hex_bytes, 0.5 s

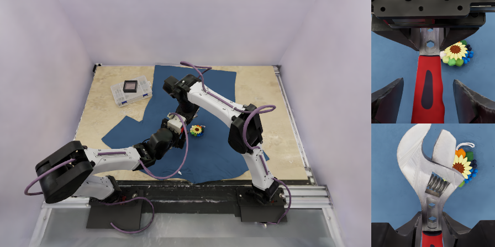R 6 743 422, 14 97 20, 86 -1 -51, 23. L -25 752 373, 46 38 80, 86 2 -51, 63. Camera 855, 0 88 48, 100 0 0

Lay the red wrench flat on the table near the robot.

8077FF8078018097FDFFF8037FD86E80B7FD7F94C9
